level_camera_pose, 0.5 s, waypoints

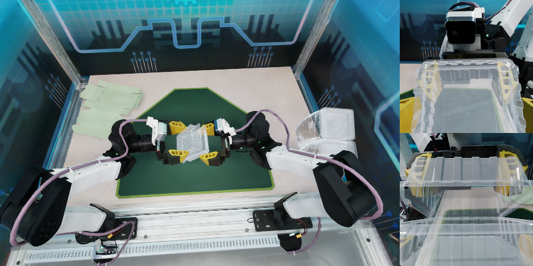R 7 626 350, -99 9 -7, -7 1 100, 86. L -47 594 347, 100 -1 7, 7 -1 -100, 83. Camera 824, 0 85 53, 100 0 0
R502656338401509493493501600086 L488649337600499507507499400083

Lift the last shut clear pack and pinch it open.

R508658337400507497497499600093 L488646336600495506506499400068
